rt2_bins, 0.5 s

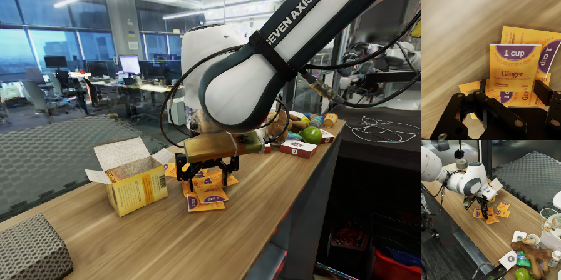R 673 59 8, 10 -8 -99, 60 80 -1, 74. Camera 383 391 313, 59 -71 -38, -78 -63 -3

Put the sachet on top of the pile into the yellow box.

0 128 128 128 128 128 128 27
